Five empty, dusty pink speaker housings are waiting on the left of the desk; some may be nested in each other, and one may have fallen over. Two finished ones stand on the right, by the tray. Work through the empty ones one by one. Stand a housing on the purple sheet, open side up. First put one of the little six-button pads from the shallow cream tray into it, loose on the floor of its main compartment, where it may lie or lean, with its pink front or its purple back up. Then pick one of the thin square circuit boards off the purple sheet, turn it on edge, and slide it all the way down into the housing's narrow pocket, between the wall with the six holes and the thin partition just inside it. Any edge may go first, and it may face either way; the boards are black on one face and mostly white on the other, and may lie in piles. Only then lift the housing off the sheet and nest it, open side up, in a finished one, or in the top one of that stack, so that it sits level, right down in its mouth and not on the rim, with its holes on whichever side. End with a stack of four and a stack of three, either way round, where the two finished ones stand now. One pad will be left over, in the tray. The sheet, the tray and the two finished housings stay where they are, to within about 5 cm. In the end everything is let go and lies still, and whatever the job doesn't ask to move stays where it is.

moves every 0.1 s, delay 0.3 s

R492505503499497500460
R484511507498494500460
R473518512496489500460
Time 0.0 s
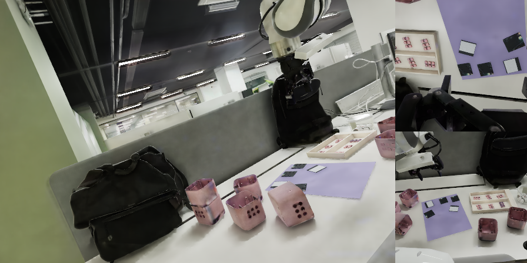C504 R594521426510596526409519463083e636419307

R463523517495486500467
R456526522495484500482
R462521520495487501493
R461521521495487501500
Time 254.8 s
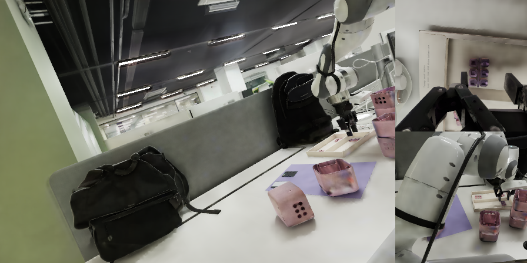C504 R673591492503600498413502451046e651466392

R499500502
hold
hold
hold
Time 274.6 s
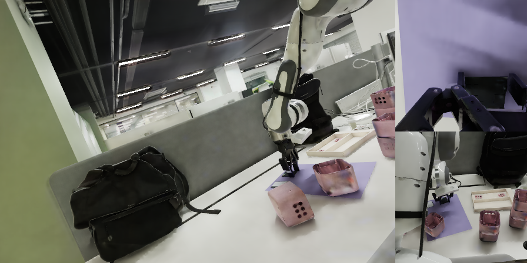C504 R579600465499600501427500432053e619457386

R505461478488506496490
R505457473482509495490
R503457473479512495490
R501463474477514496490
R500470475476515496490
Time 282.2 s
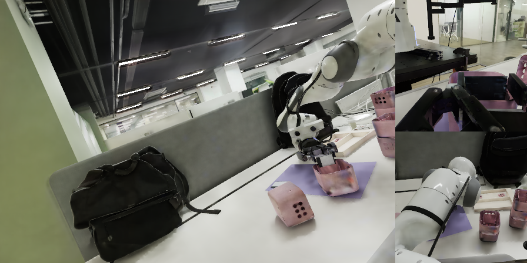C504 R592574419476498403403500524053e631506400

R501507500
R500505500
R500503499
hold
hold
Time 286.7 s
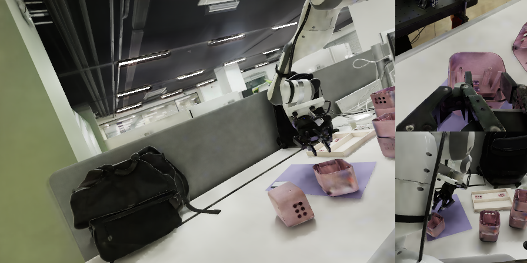C504 R593570419477557421404498526036e629452385

R521498478529497493500
R521497479530497493500
R520497479530498493500
R520496480529498492500
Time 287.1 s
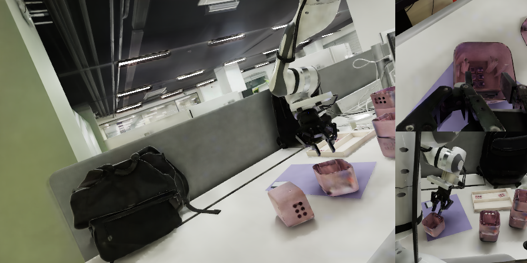C504 R594571416481577439404497526036e628437370

R519495480529498492500
R518495481529498492500
R516495482529499492500
R515494482528499492500
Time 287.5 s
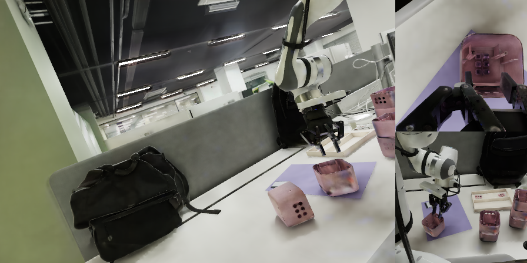C504 R597572414486592463403495525036e628427355

R513496483521499494500
R510498486514499497500
R509501490509499498500
R508503494507499498500
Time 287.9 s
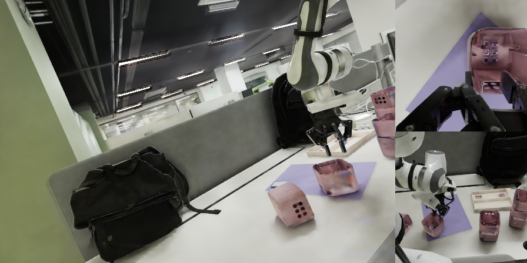C504 R600572412493599489403496524036e628422343

R506505495505499498500
R505503495504498499500
R504502495503498499500
R503501496503498499500
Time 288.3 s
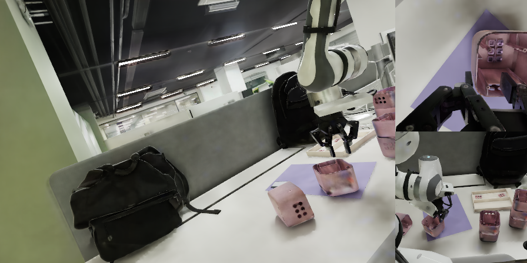C504 R601573410494600498403495524036e628421339

R503501496502498499500
R502501496502498499500
R502501496
R502501496
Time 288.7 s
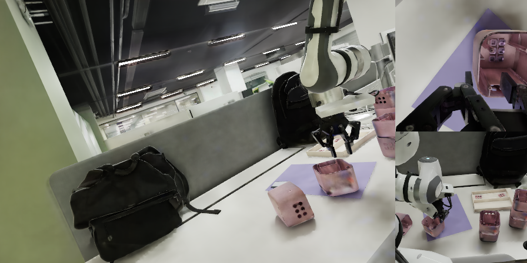C504 R601574409495600499403495524036e628421339

R501500497
R501499498
R500498499
R501497500
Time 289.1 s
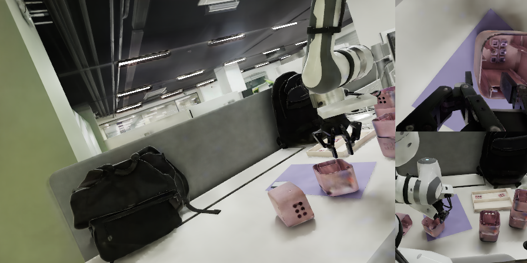C504 R602574409495600500403495523036e628421339

R501497500
R501497500
R501497500
R501497500
R501498500
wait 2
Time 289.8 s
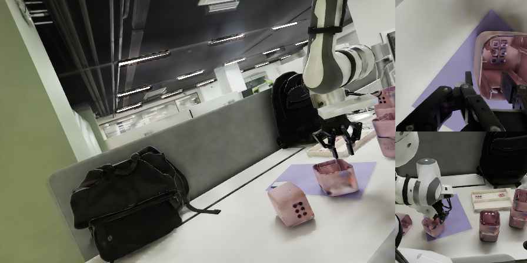C504 R602574409495600501403495522036e628421339

hold
hold
hold
hold
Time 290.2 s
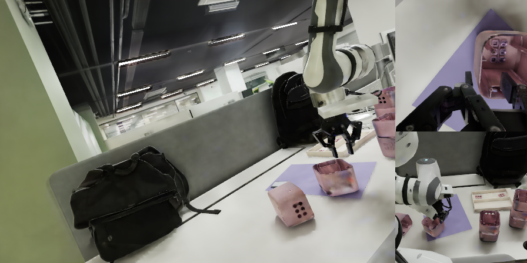C504 R602574409495600501403495522036e628421338

R501505500
R501509500
R500515500
R500521500
R499526502
R498531503
R498532504
R497531504
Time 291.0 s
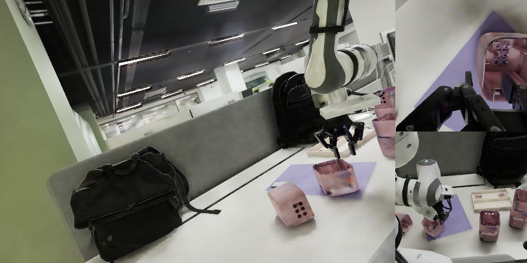C504 R603575408496600501403496522036e628421339

R497526504
R497520504
R496514505500500500486
R496511506500499500486
